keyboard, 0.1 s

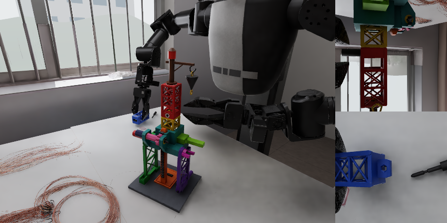R -152 439 992, -12 97 -22, 85 -1 -52, 44. L 62 227 574, -98 0 20, 1 -100 1, 25. Camera 479, 0 38 93, 100 -1 0

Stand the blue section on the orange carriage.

R> d5 r2 s9 k3 e4 l3 x15 L> d5 s4 k5 e1 j1 z11
